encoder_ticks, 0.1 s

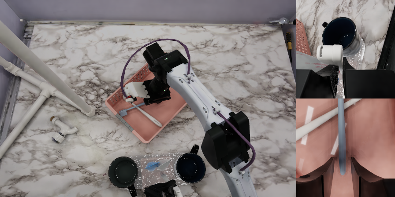R joints 30 147 134 -74 -22 -83, 416 -20 22, -16 36 -92, 91 41 0, 30. L joints -84 81 36 22 -23 13, 115 -72 127, 47 -80 -37, -87 -35 -36, 7. Camera 148 0 756, 34 1 -94, 2 -100 0
2394,3718,3572,1203,1796,1100,30,1091,2965,2456,2294,1784,2196,7

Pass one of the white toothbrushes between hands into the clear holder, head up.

2394,3718,3572,1203,1796,1100,30,1098,2975,2431,2318,1797,2212,0
